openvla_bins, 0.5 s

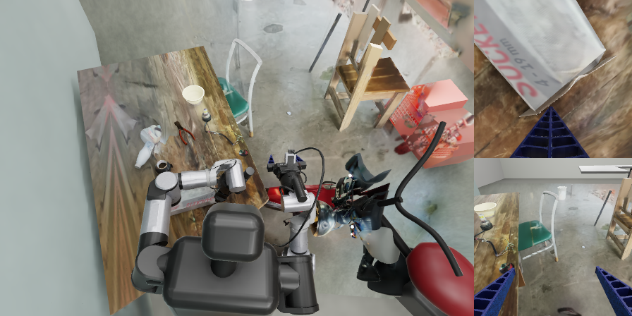R 210 -12 1185, -9 -68 73, 100 -7 6, 103. L -84 185 1257, -32 40 86, 36 -79 50, 0. Camera 1185, 2 -53 -85

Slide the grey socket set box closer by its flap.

128 128 128 128 128 128 255 119 129 107 129 98 83 0
